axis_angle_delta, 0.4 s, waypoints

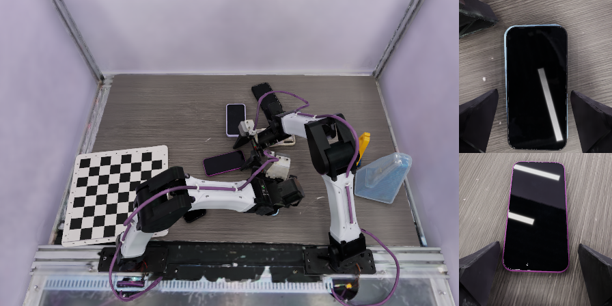R 347 -13 22, -27 90 -35, 96 28 -2, 89. L 214 -112 46, 71 -18 -68, -26 -97 -2, 81. Camera -175 -8 956, 50 3 -87, 1 -100 -2

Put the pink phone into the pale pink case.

right position: 0.1 0.0 0.2; gripper: 4.8
left position: 0.0 -0.1 0.1; rotation: -0.99 -0.14 -0.04 0.2; gripper: 3.9
